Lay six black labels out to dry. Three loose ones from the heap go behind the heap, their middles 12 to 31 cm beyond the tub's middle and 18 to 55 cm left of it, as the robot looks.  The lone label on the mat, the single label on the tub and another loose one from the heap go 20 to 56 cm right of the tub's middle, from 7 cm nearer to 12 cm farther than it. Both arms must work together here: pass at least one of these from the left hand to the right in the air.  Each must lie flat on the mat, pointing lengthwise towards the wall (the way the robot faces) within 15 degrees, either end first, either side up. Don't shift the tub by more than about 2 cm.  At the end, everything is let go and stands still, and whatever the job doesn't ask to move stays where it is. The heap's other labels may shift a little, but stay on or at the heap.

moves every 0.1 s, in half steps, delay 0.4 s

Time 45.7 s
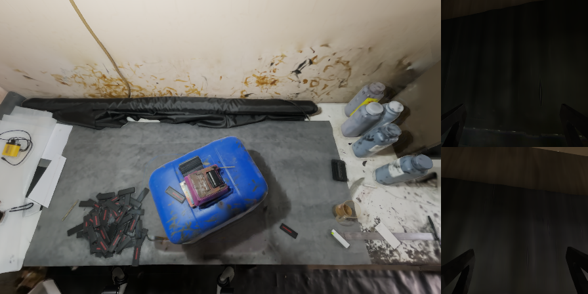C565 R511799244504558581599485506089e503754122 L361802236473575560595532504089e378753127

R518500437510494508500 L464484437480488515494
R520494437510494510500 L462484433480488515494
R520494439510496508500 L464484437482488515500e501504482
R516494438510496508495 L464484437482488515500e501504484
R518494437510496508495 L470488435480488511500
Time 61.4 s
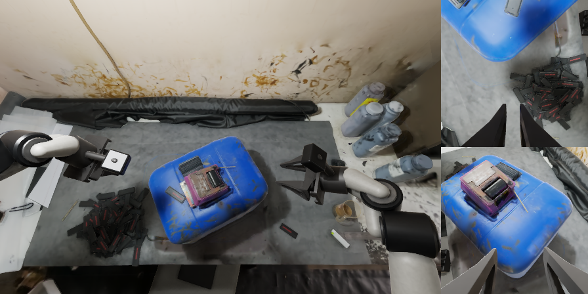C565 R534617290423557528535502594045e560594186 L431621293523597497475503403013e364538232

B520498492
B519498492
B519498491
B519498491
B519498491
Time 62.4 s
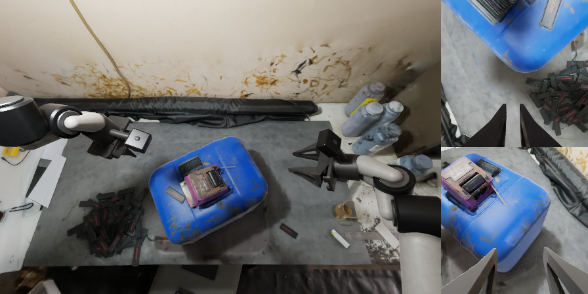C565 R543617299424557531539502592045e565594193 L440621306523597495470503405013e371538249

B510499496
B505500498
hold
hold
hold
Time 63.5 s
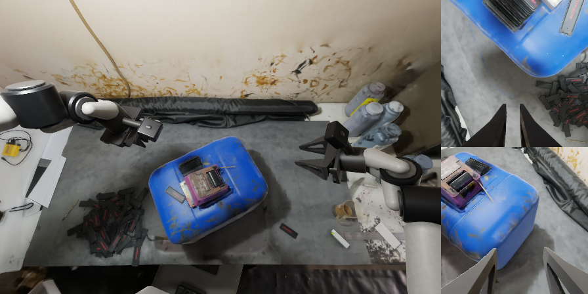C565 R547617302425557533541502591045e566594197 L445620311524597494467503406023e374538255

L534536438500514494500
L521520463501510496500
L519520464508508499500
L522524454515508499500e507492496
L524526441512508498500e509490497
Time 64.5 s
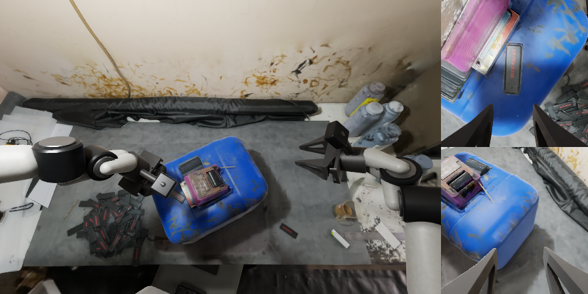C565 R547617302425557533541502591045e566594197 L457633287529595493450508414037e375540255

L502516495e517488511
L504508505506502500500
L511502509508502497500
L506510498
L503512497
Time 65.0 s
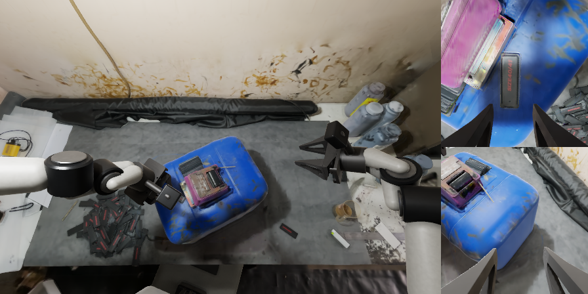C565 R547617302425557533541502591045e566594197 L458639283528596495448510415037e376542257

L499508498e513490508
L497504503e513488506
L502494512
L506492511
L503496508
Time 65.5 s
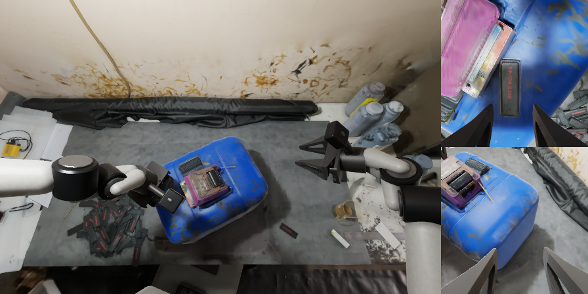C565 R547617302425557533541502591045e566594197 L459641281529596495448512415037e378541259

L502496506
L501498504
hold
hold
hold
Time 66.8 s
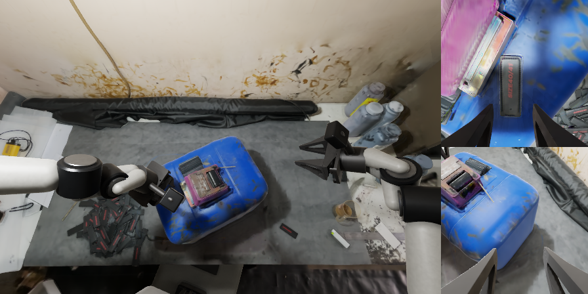C565 R547617302425557533541502591045e566594197 L459642284529596497447513416037e380541261

L502504499
L504502499
L502506499
L501506497
L501506497
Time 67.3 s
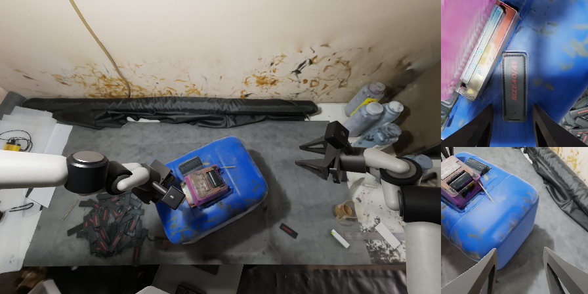C565 R547617302425557533541502591045e566594197 L459645285529596496445513417037e381542263

L499506498
L499508498
L500500500
hold
L497500499
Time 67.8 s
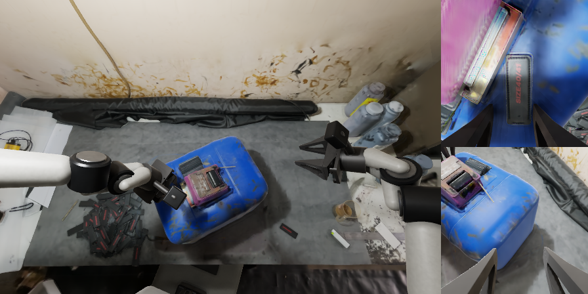C565 R547617302425557533541502591045e566594197 L460646286529596496445513417037e382542264

L497498499
L497496497
L497496497
L497500497
L497502497
L497502497500500500474
L497500499500500500474
L499498498500500500486
L499500498500500500491
L499500498500500500491
L500498500500500500491
L497484499
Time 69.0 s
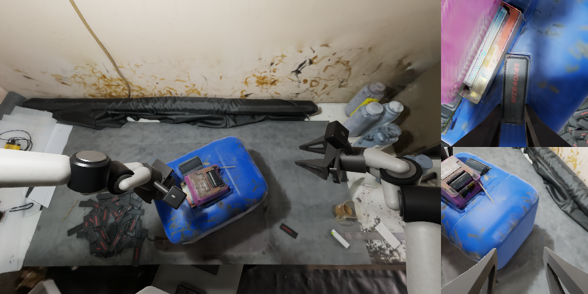C565 R547617302425557533541502591045e566594197 L460645286529596496445513417022e382541263

L495470498
L497450497
L497438497
L499458496
L500480500
L499496496
L500498494
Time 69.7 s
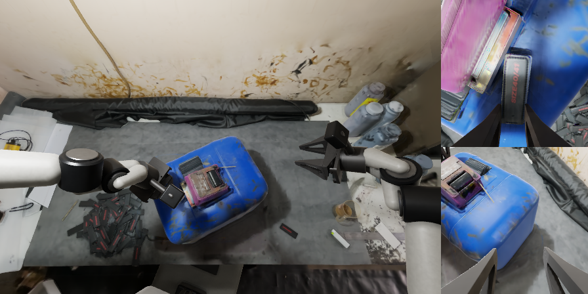C565 R547617302425557533541502591045e566594197 L459638285529596496445513417022e380539260

L499498492
L498498494
L499498496
hold
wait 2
R487482505500500506500 L504482505491498486490
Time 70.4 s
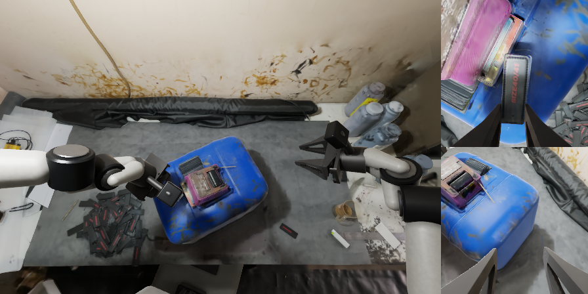C565 R547617302425557533541502591045e566595197 L459636286529596497445514417022e379536257

R475464508503498514500 L508464512483498474490
R456466515504498518500 L501472534480494471490
R443474519506498517500 L501486540478492472490
R433482521504496518500e495506516 L507494538477494470490
R436484522504496518500e493508517 L509494539477494470490
R440482523506498517500 L509496539477494470490
R440480523506500517500 L512494536477496470490
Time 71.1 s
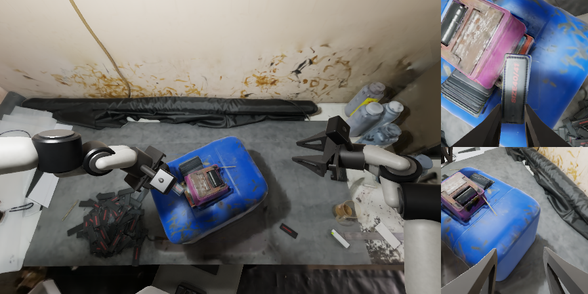C565 R541613304419549533540504592045e566596199 L462630290548586484449513415022e377537256

R432486519504498518500 L515494533477498470490
R435486520504496518500 L516494535477498470490
R437484520506498519500 L516496535474496469490
R437486520506502519500 L515496533474496469490
R436492518506502519500 L515496533476496468490
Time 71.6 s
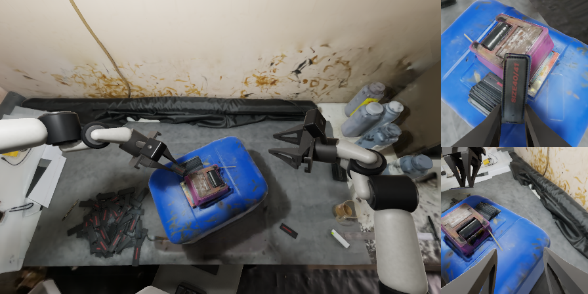C565 R526611309412536532537507593045e562601203 L465626299570565472456509411022e378545262

R432498513505502520500 L517496532476498468490
R434498512505504520500 L515496533476498468490
R434496512506504517500 L515496531477496470490
R434498512506502519500 L517496532477496470490
R437498513508502518500 L517494532476498468490
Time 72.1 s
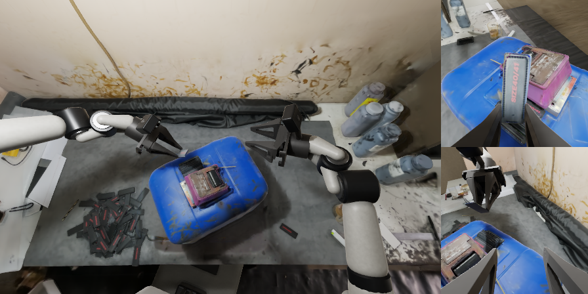C565 R511610313408521534536509593045e557609206 L469623309586536464460503408022e380557269

R461496509506502511500 L513498519485498480490
R468496511503504508500 L511502513486498484490
R467498514503504508500 L509496520487498481490
R460496512503502509500 L510496524487498479490
R477498508503502508500 L510502509490500489490
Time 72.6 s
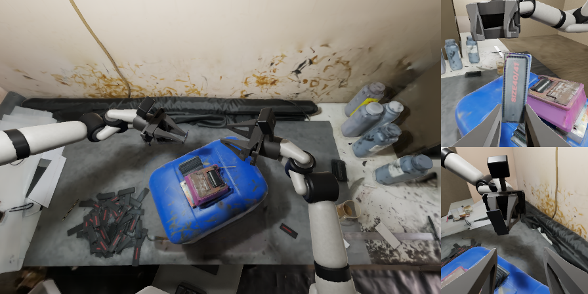C565 R496610315407506535536511593045e549616208 L472621316592506462463495407022e384570274

R486498509 L512500504493498492490
R482500510 L515496506493498492490
R480498511 L516496505492498490490
R485498512 L516500503493500492490
R487494511 L512500504494500494490
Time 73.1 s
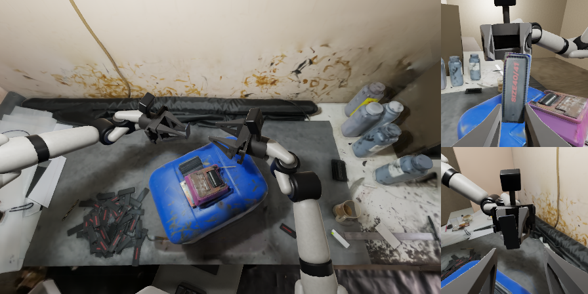C565 R490610317407501537537511592045e545620209 L474619320593491464463492407022e387577276

R484494510 L512498504494500494490e504522499
R484496510 L512498504491498492490e503522497
R490498508 L511502496492500494490
R496496506 L508506493
R499498504 L505504496
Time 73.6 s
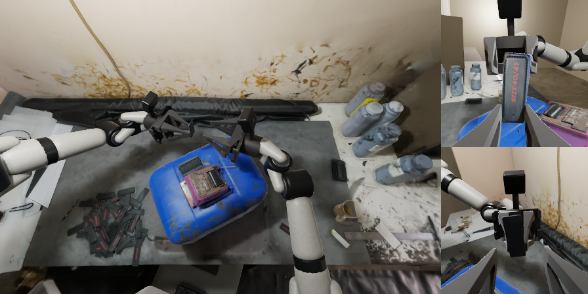C565 R487611318407500537537511592045e544620211 L477618322592483465464491407022e389580276

R499496504 L504502499
R499496504 L504502499
R499496504 L504502499
R499498503
hold
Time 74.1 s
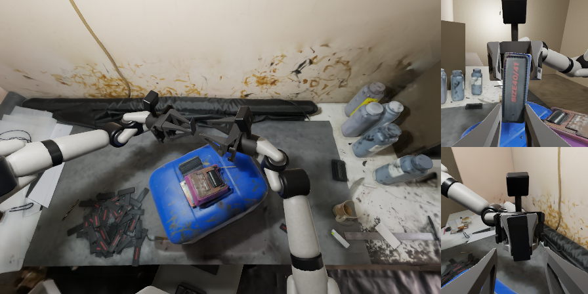C565 R486611319407500537537511592045e543620211 L478617322592480466463491407021e389582276

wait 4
R485498505
R474500509
R470498510
R479498512
R486498509
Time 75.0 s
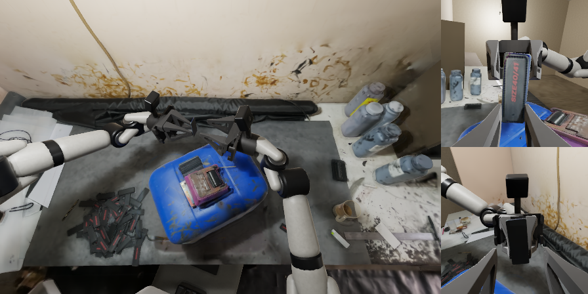C565 R485611320407501538538511592045e543621212 L478618321592480466463490408021e389583276

R487496506
R487498505
R485498505
R487498506
R491498505
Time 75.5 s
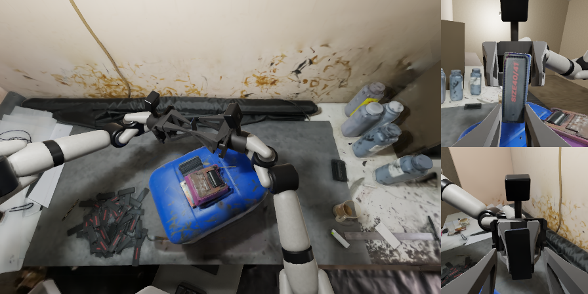C565 R479611322407500538537510592045e541621215 L478618321592480466463489408021e389583276

R494498502501500502467
R498500501500500500467
R500500500500500500480
hold
hold
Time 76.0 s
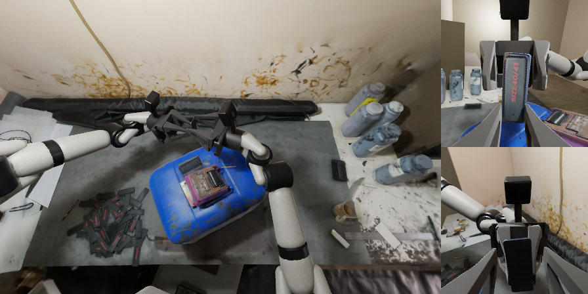C565 R476611323407500537537510592023e539622216 L478618322592480466463489408016e389583276

R500498500500500500492
R500498500500500500492
R500498500500500500492 L499498498500500500528
L497498499502500499528
R527502493494504496490 L469508502509502508517
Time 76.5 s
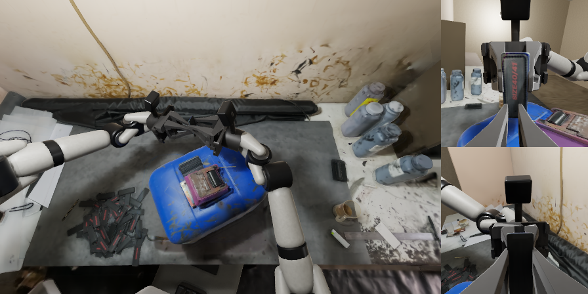C565 R476611323407500537537510592021e539622216 L478618322592480466463489408010e389583276

R554508484488510489490 L442518503516504516500
R569510479485512486490 L423524510519502519500
R562520479483510487490 L427524496520502521500
R561530481481510488490 L437522477522502520500
R560532484481510488490 L440524468520502521500
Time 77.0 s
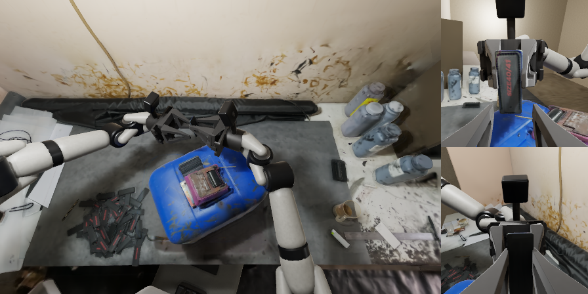C565 R483612322409506541542513590021e542620214 L472621321592487463461491408037e387581275

R558530484483510487490 L442526467520500521500
R559530486483510487490 L442524467522500520500
R561532486483510487490 L440522468522500520500e467466473
R561530486483510487490 L440524468520500521500e469466472
R561530486483510487490 L440528466520500521500
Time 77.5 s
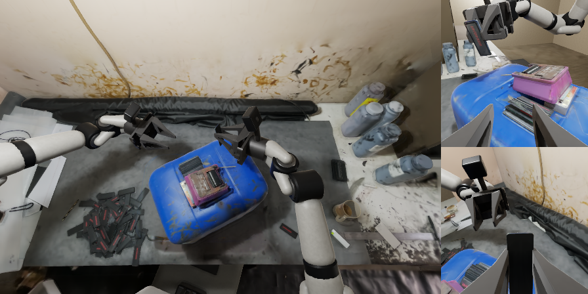C565 R498619319415522548552521583021e550616208 L457629313591509459459499409037e381574271

R559530486483510487490 L441530463518500521500
R561532486483510487490 L443526464519502519500
R565532486481512488490 L442524467521502518500
R565532486481512488490 L445520470518500517500
R565532486483512487490 L450518471517500518500
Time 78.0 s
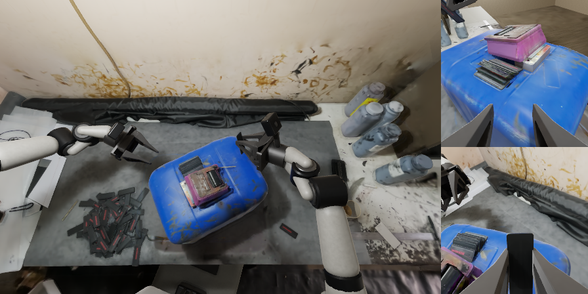C565 R513627316423538551562525574021e555612204 L443638304586532461457506410037e375566265

R566532488482512485490 L453516474518502515500
R564530491482510485490 L458512476517502513500
R564530489482510485490 L458514476515500514500
R566534488482512485490 L457516474515502514500
R559534486483510487490 L461512478515502514500
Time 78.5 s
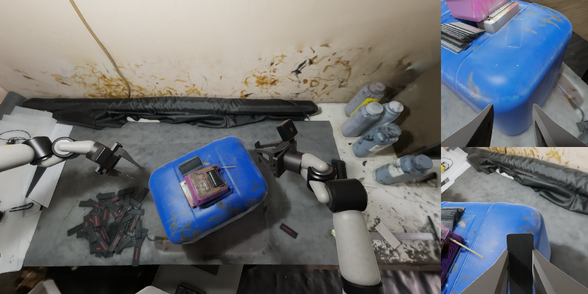C565 R528636313433554551572529563021e559607202 L430645295579551465454511412037e372559260

R559538486483512487490 L462514477515500514500
R559542486482512485490 L460516476515500514500
R555540487483512487490 L459518480513500514500
R550542487485512486490 L459518478515502514500
R552546486484514484490 L460522476515502514500
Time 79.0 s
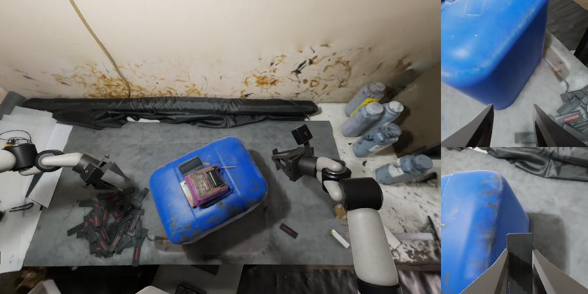C565 R541643311443566549580529553021e561603202 L422650289572563469450515415037e370554257

R548544486485514486490 L461520478513502513500
R544546487487514487490 L461522478513504513500
R541548490487514486490 L459526474515506512500
R536550488485514488490 L461526471513506513500
R537550490485514488490 L458530470513508513500
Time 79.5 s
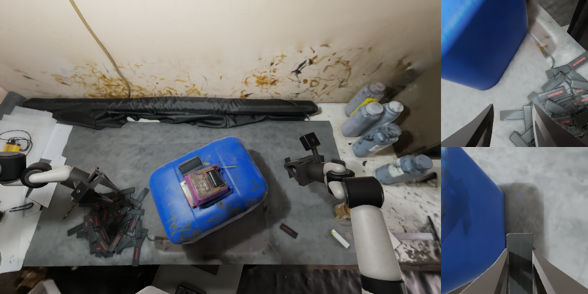C565 R555656308458579544588525539021e562602204 L411657282562574475446518418037e369550254

R541550490487514486490 L456534471515508514500
R537548490487514487490 L457534468513506514500
R535546490488514489490 L459532466513508514500
R535546492487514487490 L457534468515508514500
R537546491487514487490 L453540463515508514500
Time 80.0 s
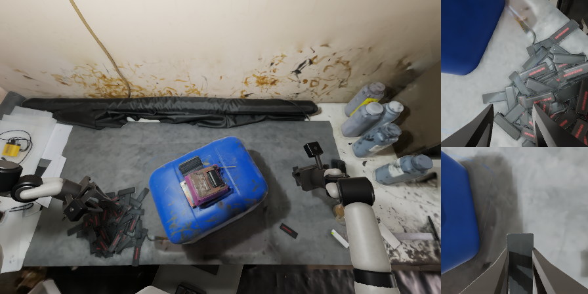C565 R565669305473588539595518525021e560604207 L401666276551584481438521425037e369549252

R520528495492508494490 L470524474510506509500
R520526495492508494490 L471522476510506509500
R526534495490510489490 L464530474513508513500
R531546491487512487490 L452540464516508516500
R513528495492506494490 L471524470507506508500
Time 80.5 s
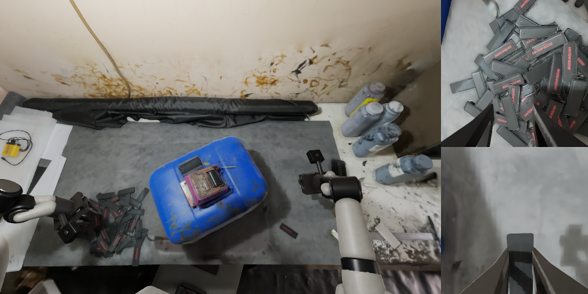C565 R574681302485594532599511513021e557606213 L390675266539591487430520431037e369550251

R509524501496504495490 L473524477509506508500
R516528503496506493490 L467532478513508513500
R513538500494506496490 L462536469513508513500
R503522503 L478522472506506506500
R498514507499500498490 L487520492506504504500
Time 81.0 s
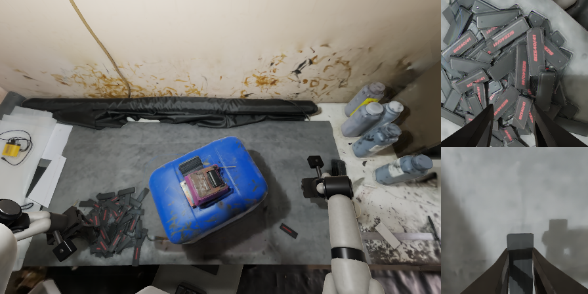C565 R580690299495597524600504505021e554608218 L382683261528596495424519438037e368553251

R501510510 L491524499506502504500
R502514506 L494528496506502504500
R501514502500502500490 L496522495505504502500
R501508504 L497516497504504501500
R499504509 L494514496504502501500
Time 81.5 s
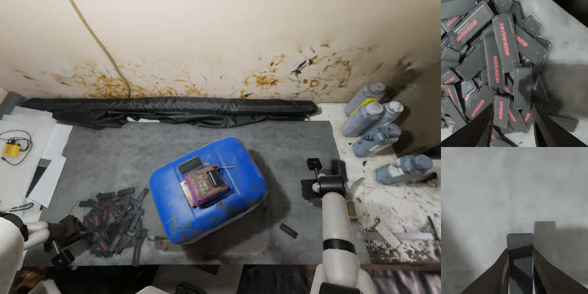C565 R582697299498598521600501502021e551609223 L375690256519598500420516443037e368557252

R503502508 L497512497504502501500
R504504505 L497512497503502501500
R504504505501500497490 L497512499503502503500
R504500505 L497508499
R503496508502500499518
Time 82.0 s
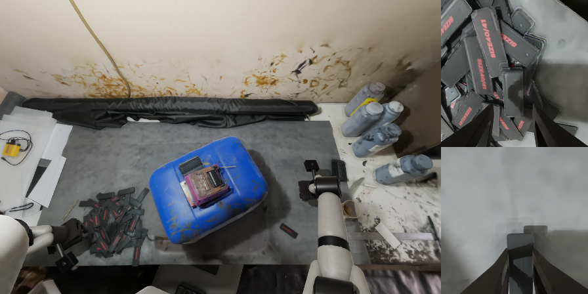C565 R581701298498598520600501501021e549609225 L374695255517599503418516445037e368562253

R504496505502500499518
R504496505502500499514 L496498501
R502494506 L498498501
R501496504
R501494504
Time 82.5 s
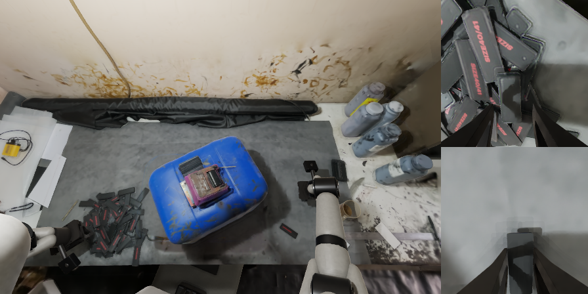C565 R581703298499598520600501501036e548610226 L374697255516599504418516445037e368564253

R501494504
R501496504
R501496502
R501496504
hold
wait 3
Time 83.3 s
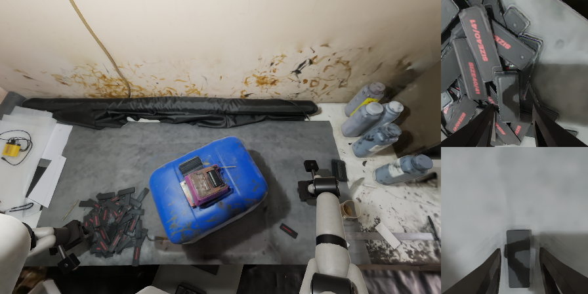C565 R582702299499598521600500501037e548609226 L373697255515599504417515446037e368564253

hold
L503502501499498498500
L505508502499496498500
L505508502
L505510502500494500500
L504510507500492500500
L501510504
L501508502
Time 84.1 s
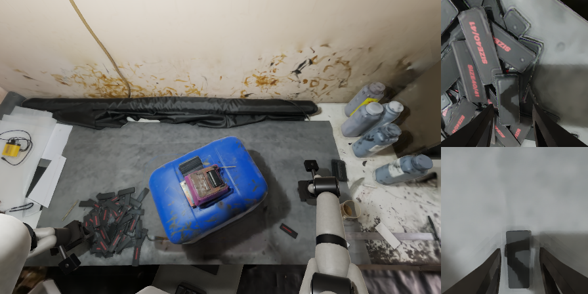C565 R582702299500598521600500501037e548609226 L374698254516599504418516445037e368565253

L499508503
L499506503
L498506505
L497506503
L499506503
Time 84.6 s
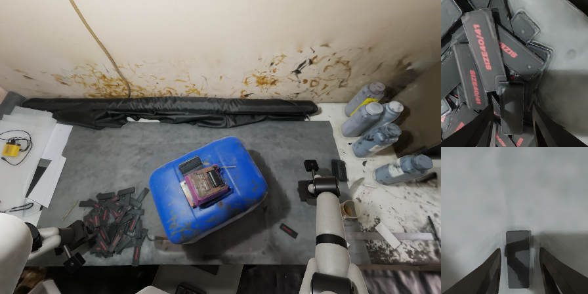C565 R582702299500598521600500501037e548609226 L375700255517599504420516443037e369567254

L501506502
L499506503
L497504503
L500500500
hold
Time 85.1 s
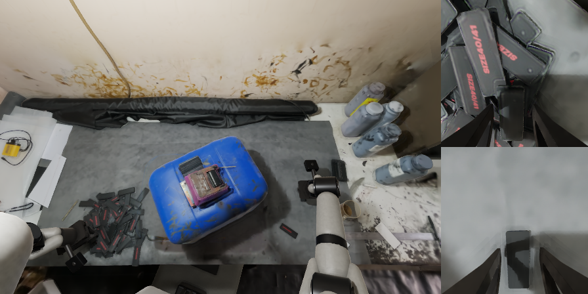C565 R582702299500598521600500501037e548609226 L375702255517599504420516443037e369569254

L500498500
L500496500
L500494500
L501494502
L501498504
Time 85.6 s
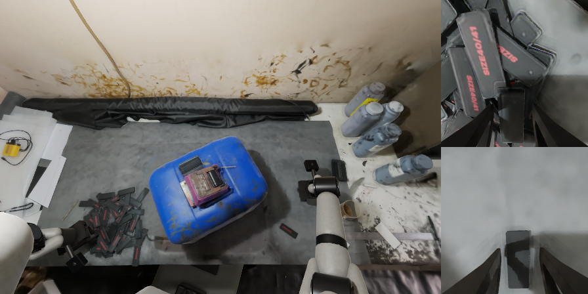C565 R582702299500598521600500501037e548609226 L376702255517598505420516443037e369569254

L501502502
L500502500500500500475
L500500500500500500475
L503500501499500498486
L504500505499500498492
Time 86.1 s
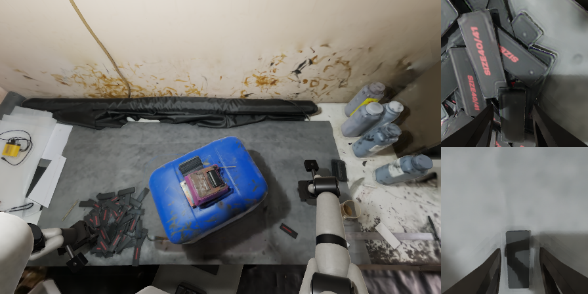C565 R582702299500598521600500501037e548609226 L376702255517598505420517443037e369569254

L504500505500500500492
L504500505500500500492
L503484503
L501470502
L499448503
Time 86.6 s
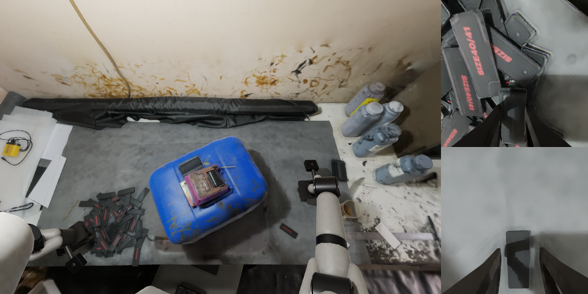C565 R582702299500598521600500501037e548609226 L375702254516599505420516443021e369568254

L491436503
L492456503
L493482504
L497496499
L499496498
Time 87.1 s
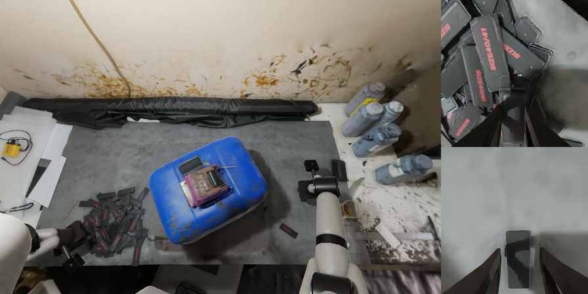C565 R582702299500598521600500501037e548609226 L376694255517598505420517443021e368564253

L499496498
hold
hold
hold
hold
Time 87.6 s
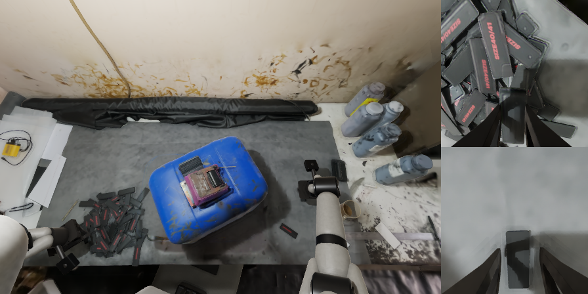C565 R582702299500598521600500501037e549609225 L375693255517598505420517443021e368559252

hold
R497476497498498501500 L501488527503508501490
R496454493497494499500 L502478556503518503490
R502448493497494499500 L502476567506518504490
R503466478495490498500 L502488573508516504490
R492482465494484500500 L504498568503516503490
R485482463494482500500 L504504575503516503490
R494490470494490500500 L504502556504510501490
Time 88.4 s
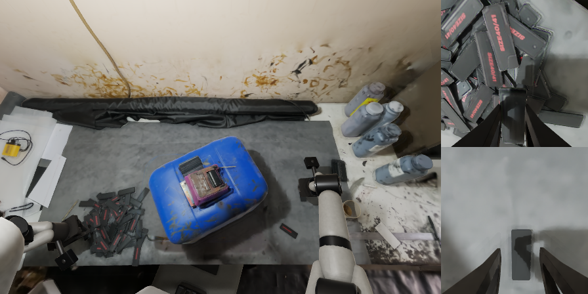C565 R582694301500598522600499504037e551608223 L375690263515599505415516450021e368558252

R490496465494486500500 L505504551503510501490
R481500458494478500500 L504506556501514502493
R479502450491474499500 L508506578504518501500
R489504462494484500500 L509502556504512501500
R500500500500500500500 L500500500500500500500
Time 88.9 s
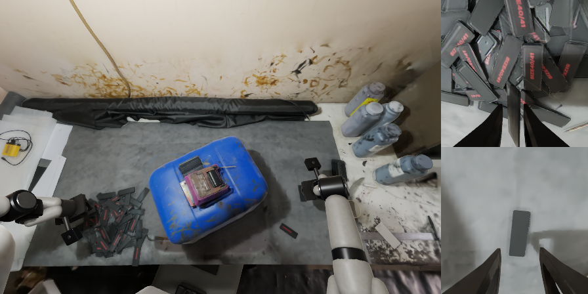C565 R580690294499598518598497519037e556605215 L376690278514599505409515462009e369559255

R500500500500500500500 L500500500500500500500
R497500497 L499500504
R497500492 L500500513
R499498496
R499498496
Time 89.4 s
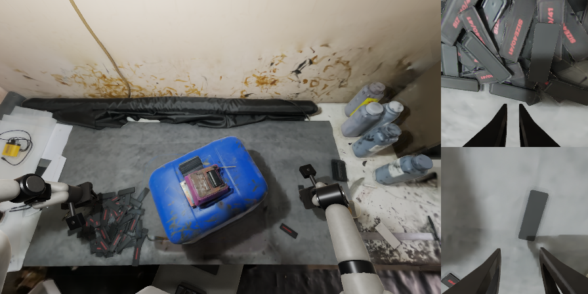C565 R578691290498599516597498526037e559603211 L377690285514599505406515468011e370561257

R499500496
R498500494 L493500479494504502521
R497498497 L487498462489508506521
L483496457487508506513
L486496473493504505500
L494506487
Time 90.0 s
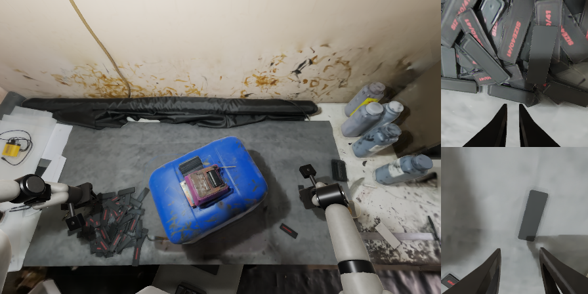C565 R578691290499599515596497527037e559603211 L377690285513599504406514470025e370561257

L497514491499502503500
L497518492
L497518492
L498516494498500501500
L496516495
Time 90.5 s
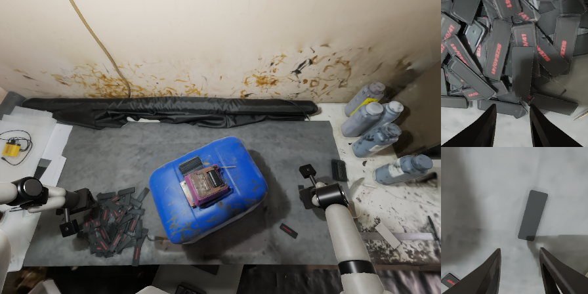C565 R578691290499599515596497527037e559603211 L375691280510599499404510473032e370561257

L499516496498502501500
L501512496
L501506497
hold
hold
